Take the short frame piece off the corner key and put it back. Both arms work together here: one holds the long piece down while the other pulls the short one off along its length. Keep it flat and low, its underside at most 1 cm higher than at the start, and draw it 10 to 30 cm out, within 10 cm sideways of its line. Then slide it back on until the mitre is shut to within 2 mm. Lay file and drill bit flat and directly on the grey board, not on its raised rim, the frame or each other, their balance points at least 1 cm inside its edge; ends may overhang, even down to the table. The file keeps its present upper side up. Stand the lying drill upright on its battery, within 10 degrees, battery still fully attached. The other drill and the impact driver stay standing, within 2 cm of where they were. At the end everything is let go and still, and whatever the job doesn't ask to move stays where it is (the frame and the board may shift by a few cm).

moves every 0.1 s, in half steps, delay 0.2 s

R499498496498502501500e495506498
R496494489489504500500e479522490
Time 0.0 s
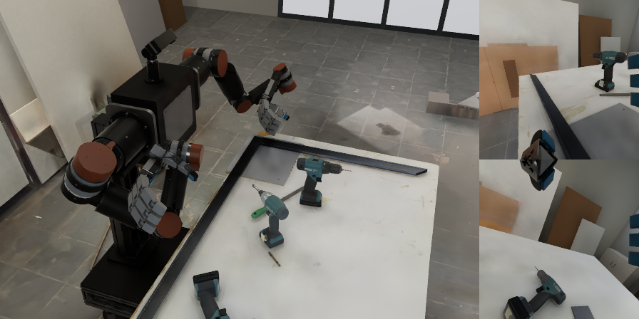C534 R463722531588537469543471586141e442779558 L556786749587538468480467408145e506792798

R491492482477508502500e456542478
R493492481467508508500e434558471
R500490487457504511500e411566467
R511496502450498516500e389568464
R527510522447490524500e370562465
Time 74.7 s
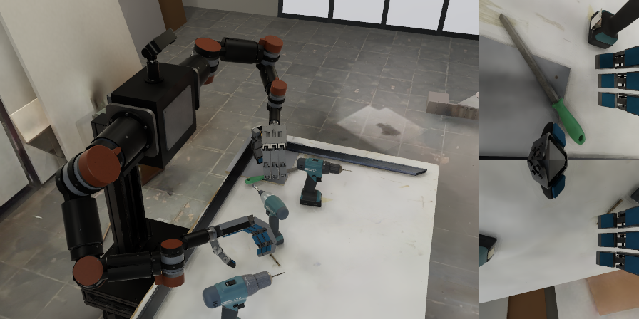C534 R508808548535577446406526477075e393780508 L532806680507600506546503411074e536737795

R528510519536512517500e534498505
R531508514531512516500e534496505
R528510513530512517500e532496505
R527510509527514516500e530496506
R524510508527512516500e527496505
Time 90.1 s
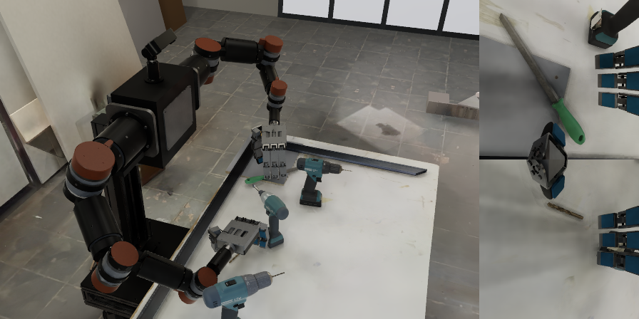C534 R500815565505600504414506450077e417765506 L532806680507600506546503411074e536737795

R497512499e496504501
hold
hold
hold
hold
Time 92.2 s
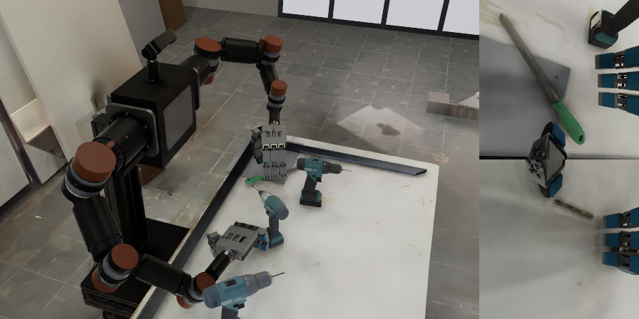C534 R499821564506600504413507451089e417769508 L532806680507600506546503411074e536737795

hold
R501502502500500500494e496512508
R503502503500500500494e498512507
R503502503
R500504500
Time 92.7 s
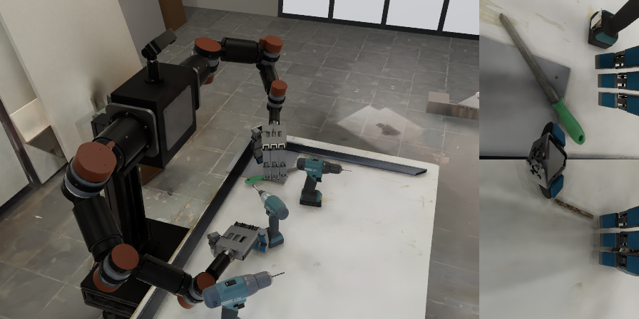C534 R500821565506600504413507451078e417771509 L532806680507600506546503411074e536737795

R500504500
hold
R500500500
hold
R499500498
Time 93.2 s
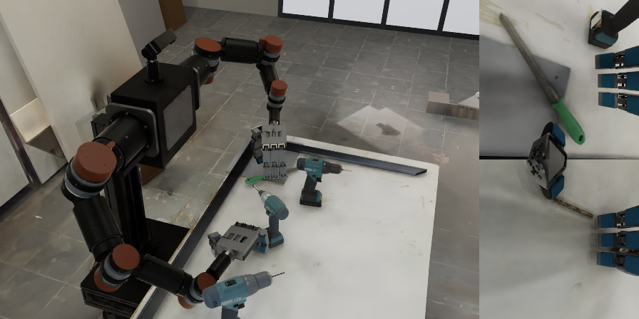C534 R500822565506600504413507451075e417771510 L532806680507600506546503411074e536737795

R500500500
hold
hold
R500498500500500500492
R500498500500500500492
R500500500500500500491
R500500500500500500494
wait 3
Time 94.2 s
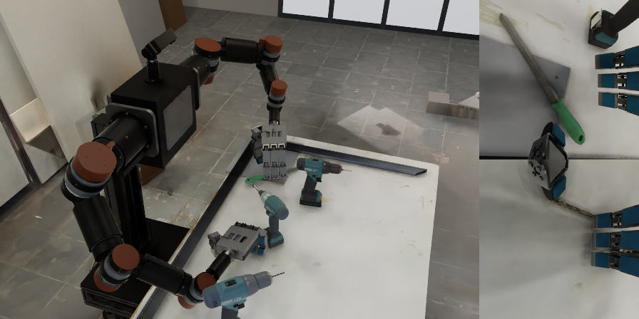C534 R500822565506600504413507451061e417771509 L532806680507600506546503411074e536737795

hold
hold
R500502500500502500495
R500504500500502500495
hold
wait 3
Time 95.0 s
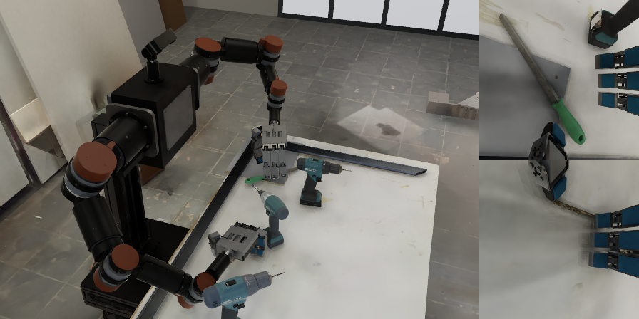C534 R500822565506600504413507452057e416771509 L532806680507600506546503411074e536737795

hold
R500502500500500500494
R500502500500500500494
hold
hold
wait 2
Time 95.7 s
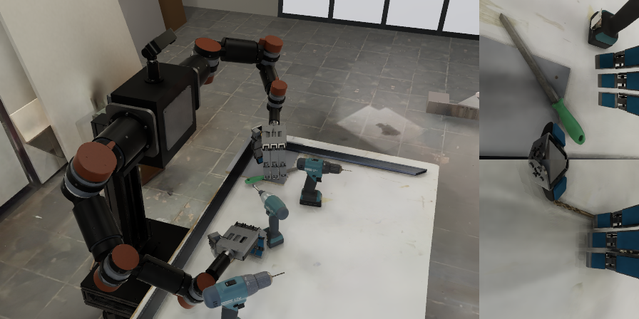C534 R500822565506600504413507451052e417771509 L532806680507600506546503411074e536737795

hold
R500502500500500500492
R500502500500500500492
hold
hold
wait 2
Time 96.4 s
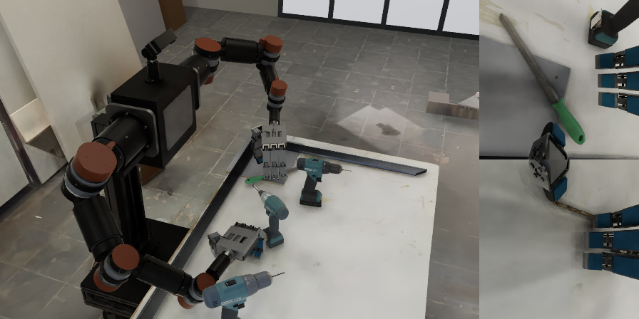C534 R500822565506600504413507451045e417771510 L532806680507600506546503411074e536737795

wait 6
R500500500
hold
R500498500
hold
hold
hold
hold
hold
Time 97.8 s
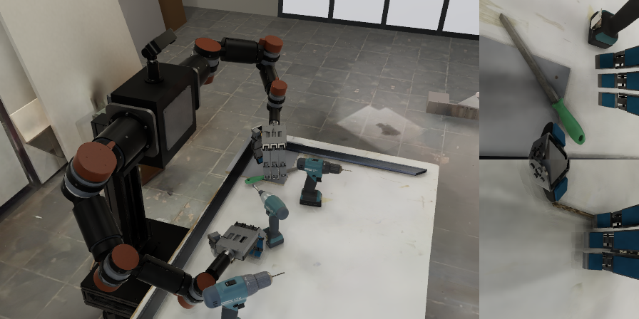C534 R500822565506600504413507451044e417771509 L532806680507600506546503411074e536737795

hold
hold
hold
hold
R500498500
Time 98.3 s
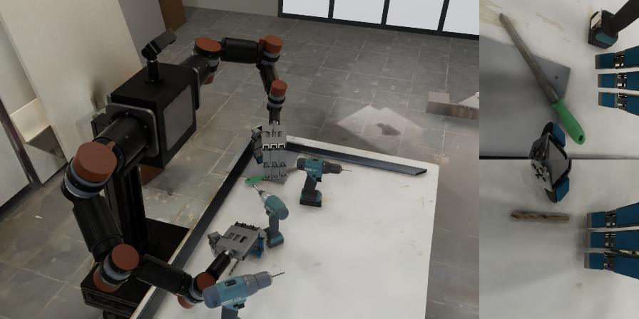C534 R500822565506600504413507451041e416771509 L532806680507600506546503411074e536737795

R500494500
R500490500
R500468500
R500450500
R501468497
R501492497
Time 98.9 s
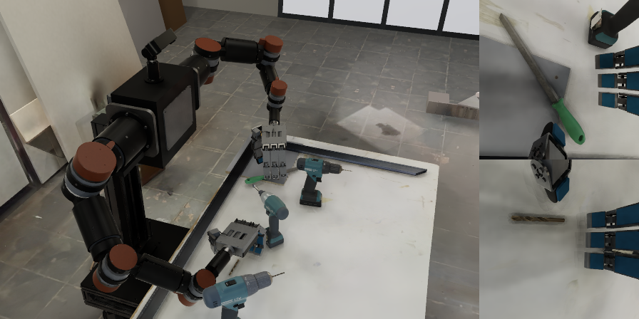C534 R500817565505600504413507451041e416770508 L532806680507600506546503411075e536737795

hold
hold
R500498500500500500535
R500498500500500500535
R500500500500500500515
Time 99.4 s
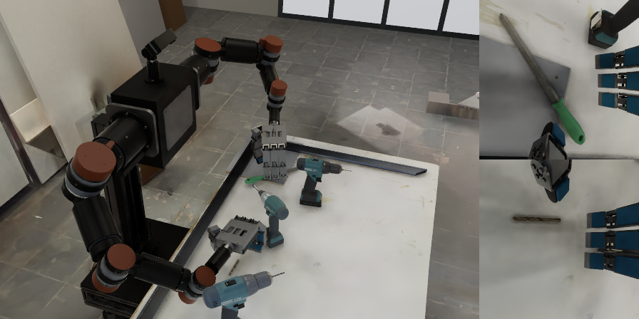C534 R500814565506600504413507451041e415768506 L532806680507600506546503411075e536737795

hold
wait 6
R516508479502506499500e503502503
R545522430502522499500e509504507
R561530394501534497500e510506509
R548522410499528496500e507504506
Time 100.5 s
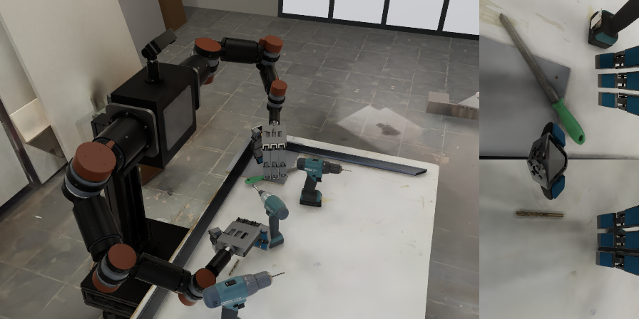C534 R503816561507600504411508456073e416768507 L532806680507600506546503411075e536737795

R518510461497512499500e503502503
R502502493
hold
hold
hold
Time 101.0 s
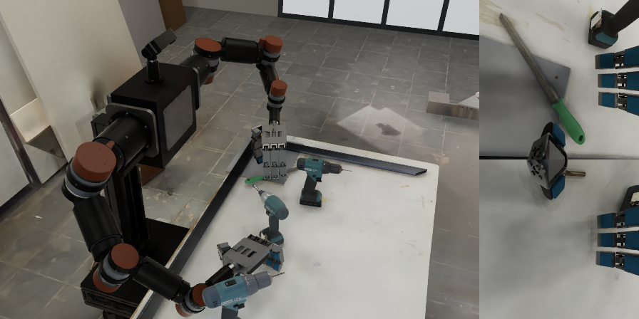C534 R511819547509600503405509470074e417769508 L532806680507600506546503411075e536737795

R500506500
R500510500
R501510502
R500508500
R489504504
R480502509
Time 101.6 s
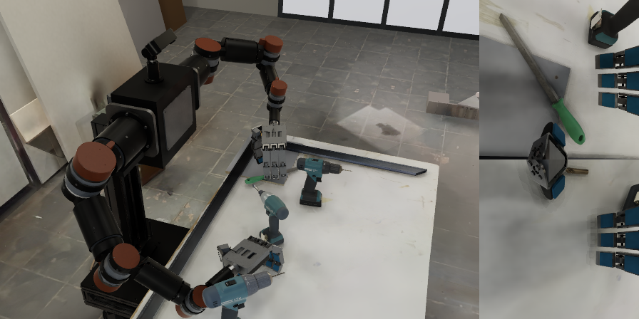C534 R511821547509600503405509470074e417770508 L532806680507600506546503411075e536737795

R478500510
R478500510
R480500509
R483500511
R488496509
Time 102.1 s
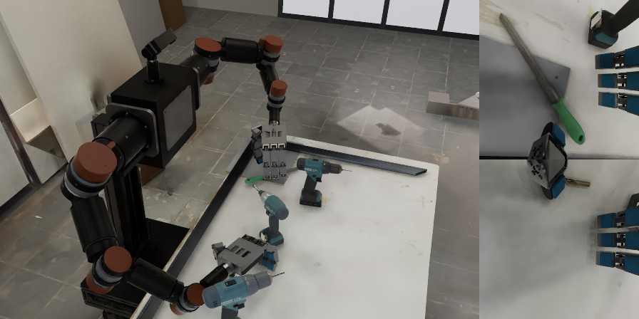C534 R506821549509600503405509470074e412770506 L532806680507600506546503411075e536737795

R491494505
R491486503501496502500
R487478500501494502500
R489484500500494500500
R491494499
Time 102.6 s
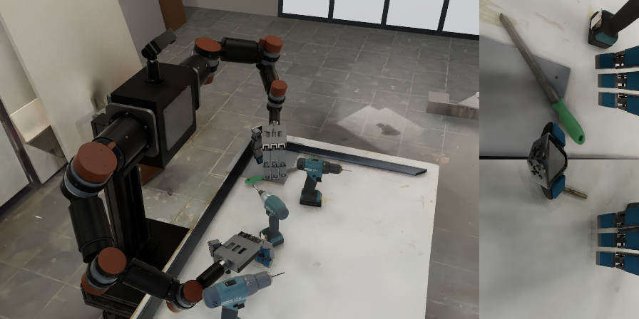C534 R502819551508600503406509468074e408769504 L532806680507600506546503411075e536737795

R492496501498496501500
R492496501
R494496500500496500500e497508503
R494496500e500508504
R496498501
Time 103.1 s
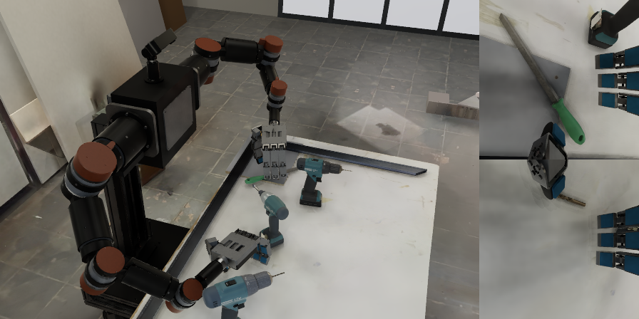C534 R500817551507600503407508464074e408768503 L532806680507600506546503411075e536737795

R496498500500498500500
R496498500
R496498501498498501500
R496498501
R496498500500498500500
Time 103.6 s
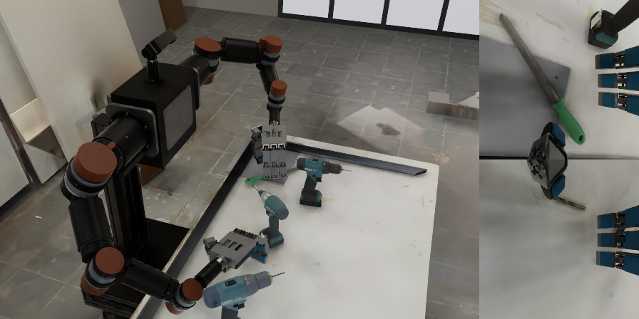C534 R499816551507600503408508463074e407768503 L532806680507600506546503411075e536737795

R496498500
R496498500501498502500
R496498501
R496498501500498500500
R496498500
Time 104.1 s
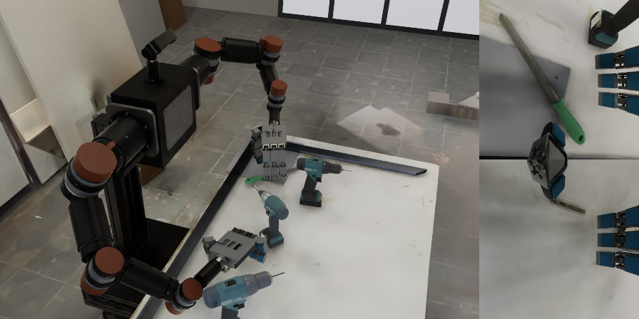C534 R497816552506600503408507461074e407768503 L532806680507600506546503411075e536737795

R497498499500498500500
R498498501
hold
hold
hold
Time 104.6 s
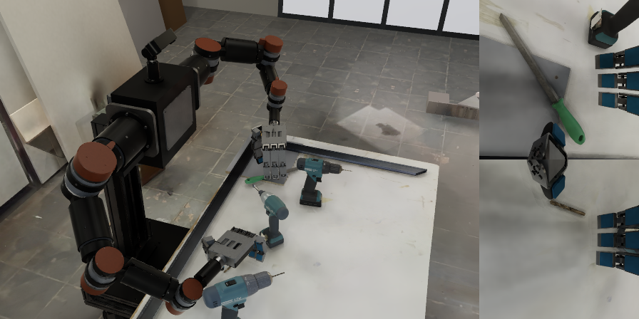C534 R497815552506600504409507460074e409767503 L532806680507600506546503411075e536737795

hold
R500506500500494500500e513500506
R498518501500484500500e541502519
R499520498500478500500e557504528
R499512498498484501500e548502525
R502504499498494501500e519500510
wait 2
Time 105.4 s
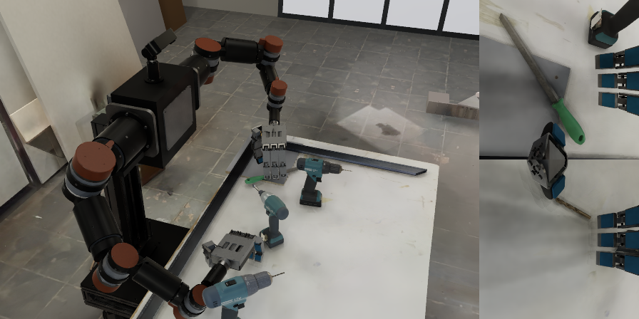C534 R496818551505600504415507448074e417768507 L532806680507600506546503411075e536737795

hold
hold
R500502500500500500517
R500504500500500500517
R500504500500500500508
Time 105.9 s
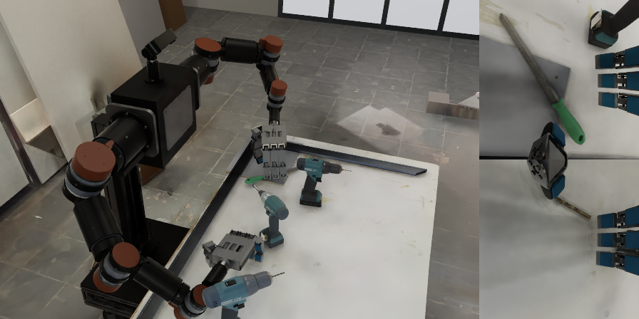C534 R496818551505600504415507448078e418768508 L532806680507600506546503411075e536737795

R500506500
R500504500
R498504501
R498504501
R500504500
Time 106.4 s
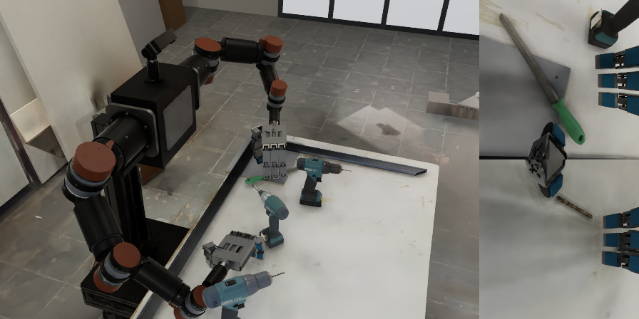C534 R496819551506600504415507448089e418768508 L532806680507600506546503411075e536737795

R500504500e502512510
R500506500e502512510
R503504501
R500504500
R501504502500500500492
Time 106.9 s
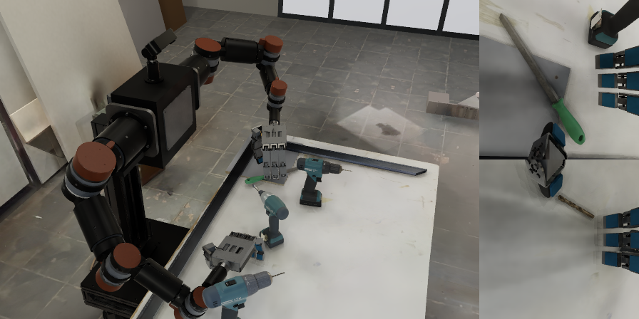C534 R496820551506600504415507448089e418770509 L532806680507600506546503411075e536737795

R501502504500500500492
hold
R501502502500500500494
R503502503500500500494
hold
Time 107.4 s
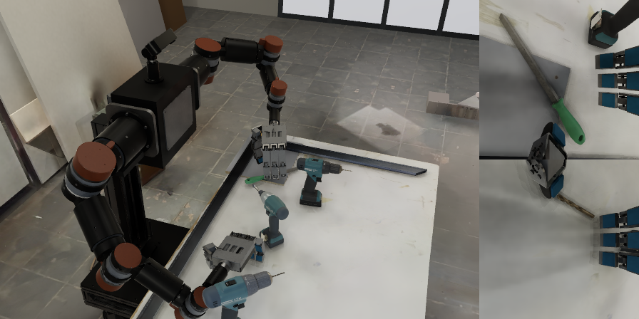C534 R496821552506600504415507448081e419770510 L532806680507600506546503411075e536737795

R500504500
R500504500
R500504500
R500506500
R500504500
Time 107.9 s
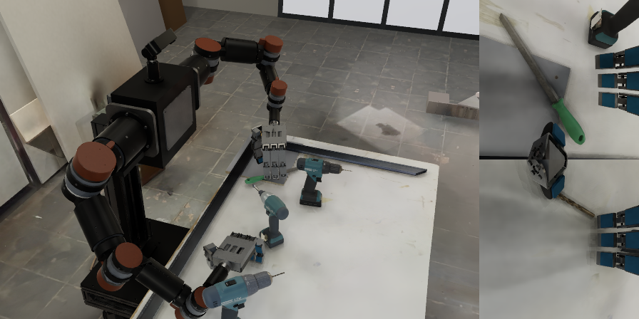C534 R497822552506600504415507448074e419770510 L532806680507600506546503411075e536737795

R500500500
hold
R499498498
hold
hold
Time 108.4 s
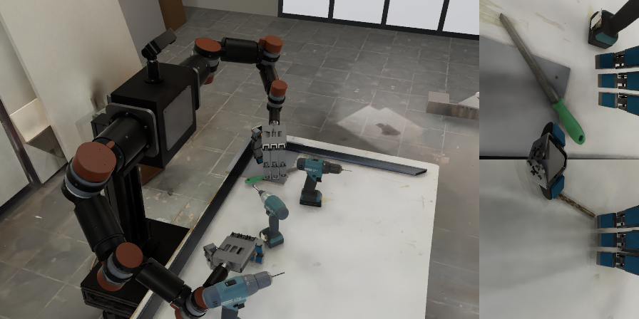C534 R497822552505600504415507448074e419771510 L532806680507600506546503411075e536737795

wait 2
R500500500500500500492
R501502502500500500492
R501504502500500500492
R500502500500500500495
hold
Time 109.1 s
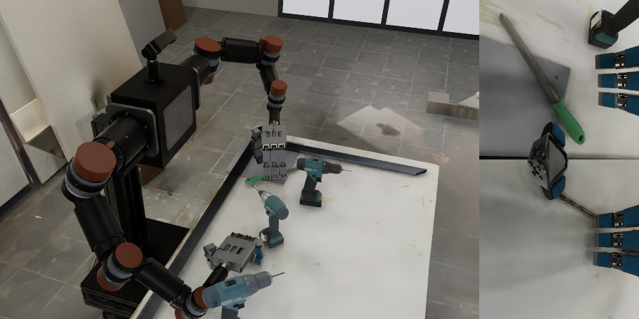C534 R497822552506600504415507448066e419771510 L532806680507600506546503411075e536737795

hold
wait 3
R500502500500500500495
R500502500500500500495
hold
hold
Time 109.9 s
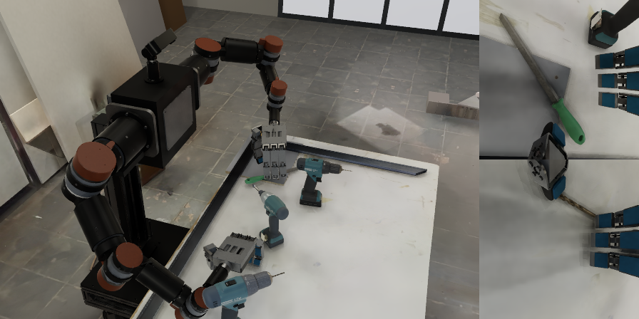C534 R497822552506600504415507448060e419771511 L532806680507600506546503411075e536737795

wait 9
R500498500
R500496500
hold
hold
hold
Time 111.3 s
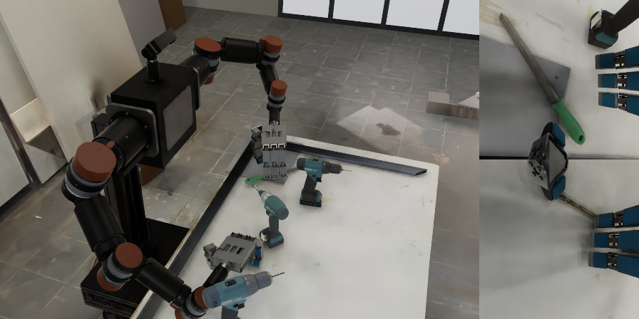C534 R497822552505600504415507448059e419771510 L532806680507600506546503411075e536737795

hold
hold
R500500500500500500493
R500502500500500500493
R500504500500500500495
R500504500500500500494
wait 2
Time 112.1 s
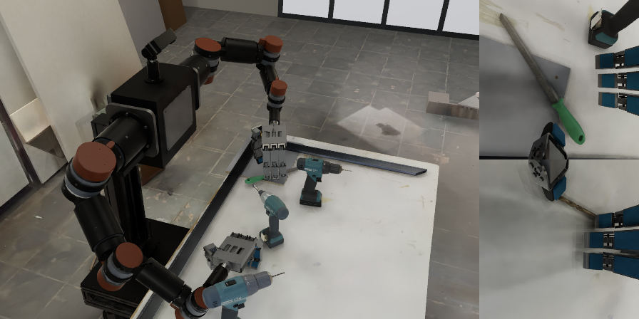C534 R497822552506600504415507448046e419771510 L532806680507600506546503411075e536737795

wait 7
R500500500
hold
R500498500
hold
hold
hold
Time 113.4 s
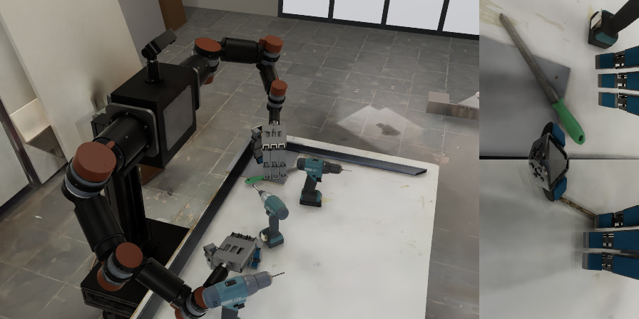C534 R497822552506600504415507448045e419771510 L532806680507600506546503411075e536737795

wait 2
R500498500
R500496500
R500494500
R499492498
R499494498
hold
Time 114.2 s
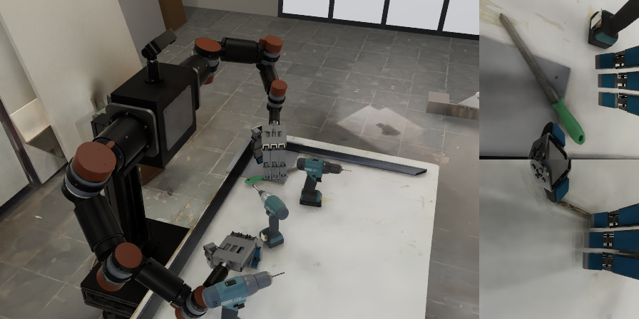C534 R497821552506600504415507448041e419770510 L532806680507600506546503411075e536737795

hold
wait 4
R497492499
R493482498
R491486488500508504512
R490494478500514506512
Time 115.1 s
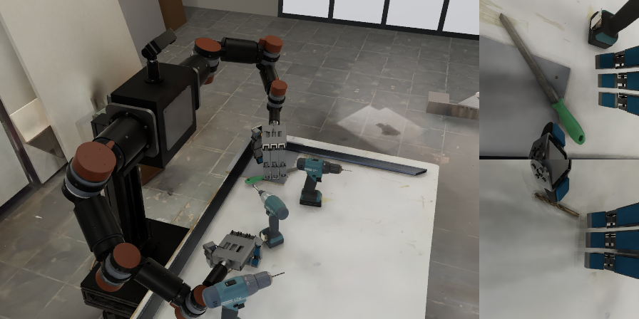C534 R496819552505600504415507448042e418769509 L532806680507600506546503411075e536737795

R490498478500512506506
R490500478500512506512
R489500476500512506512
R488500474501512508506
R490500474501514508513
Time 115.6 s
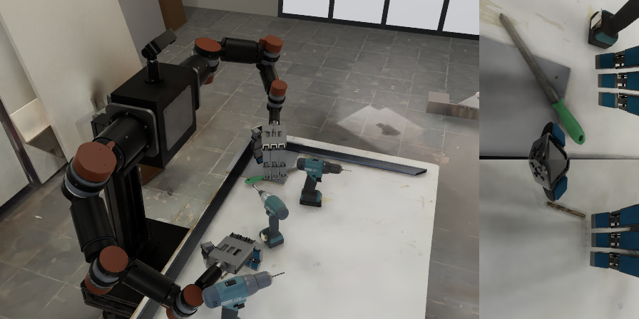C534 R494817547500600504409502458059e410768504 L532806680507600506546503411075e536737795

R488500474500514506512
R489500476500512506506
R493508488500508504500
R499516496
R498514501
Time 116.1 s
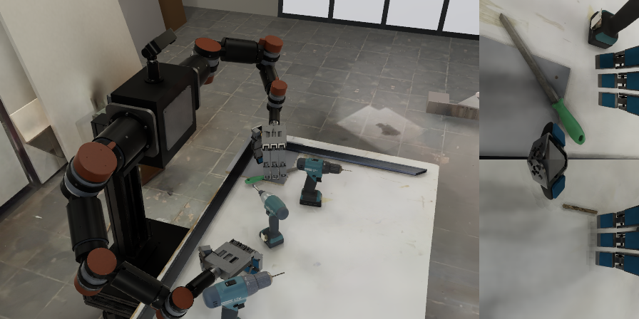C534 R491818540494600504405496469073e403766501 L532806680507600506546503411075e536737795

R497512503
R488506509
R480502514
R476502515
R476502517
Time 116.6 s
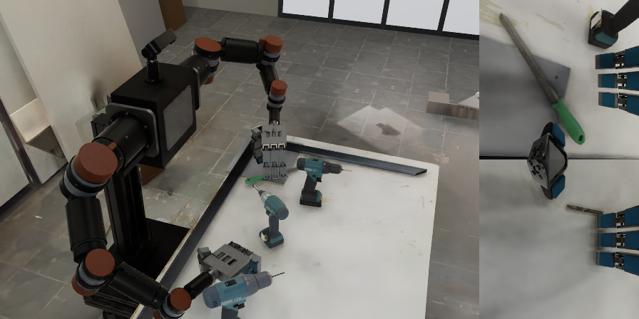C534 R489820541494600504405495469073e401767501 L532806680507600506546503411075e536737795

R479500512
R479500508
R479500508
R479500508
R489502504e488508502
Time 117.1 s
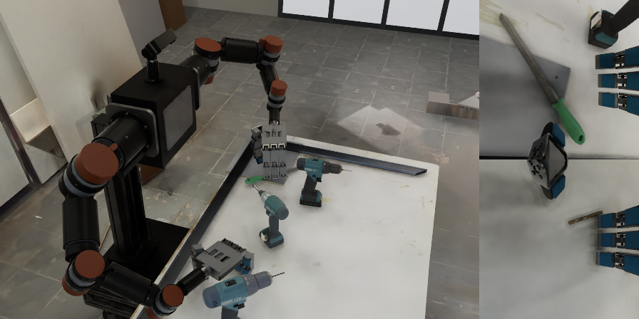C534 R484820545494600504405495469073e394767499 L532806680507600506546503411075e536737795

Re498508505
R503486501
R506474498
R504484492500494500500
R498496490502488499500
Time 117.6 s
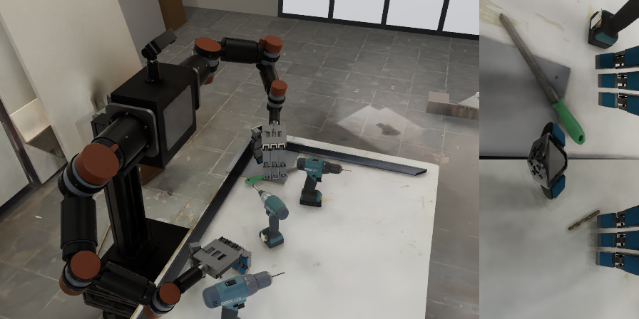C534 R482818545493600504405495469073e392767499 L532806680507600506546503411075e536737795

R498500488502486499500
R498500490502488499500
R499500492499490498500
R499502492499492498500
R500502494502494499500
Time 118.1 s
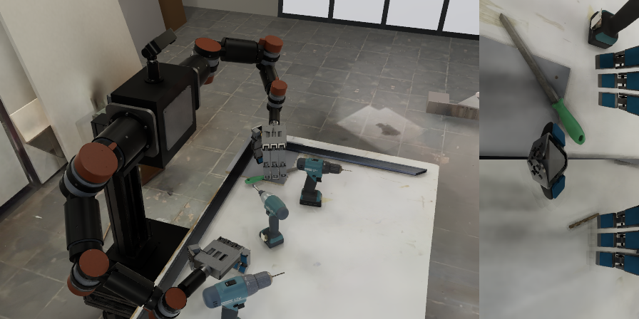C534 R482817543494600505409496459073e398766500 L532806680507600506546503411075e536737795

R499500496502494499500
R498500494500494500500
R500500494500494500500
R500500496500494500500
R499500496500494500500
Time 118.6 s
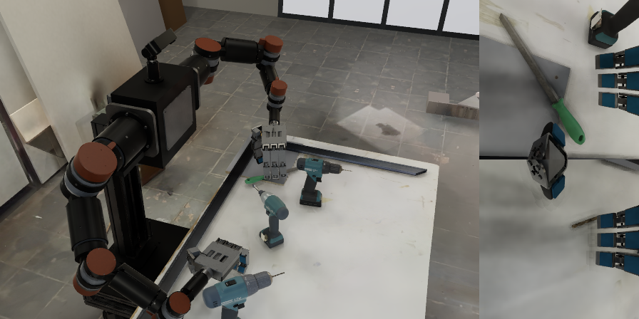C534 R481817541494600505411497454073e403766501 L532806680507600506546503411075e536737795

R499500496500494500500
R500502496
R500502496502496499500
R499500496502494499500
R499500496500494500500
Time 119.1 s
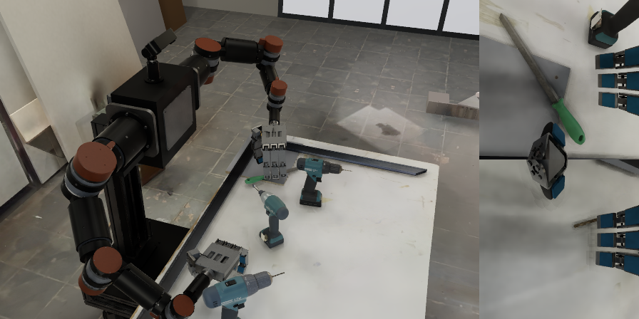C534 R481817540494600505414497449073e407766502 L532806680507600506546503411075e536737795

R499500496500494500500
R500500496
R500502496500496500500
Re516510513
hold
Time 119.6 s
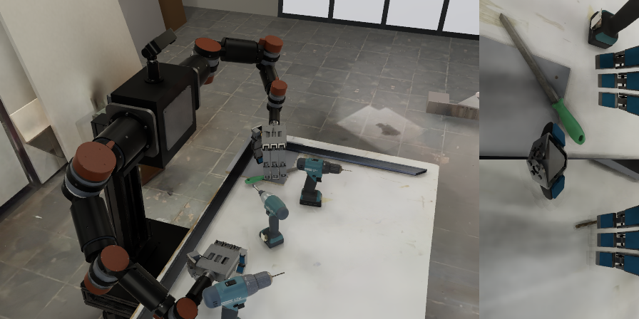C534 R480817539494600506416498446073e411767504 L532806680507600506546503411075e536737795

hold
hold
hold
hold
hold
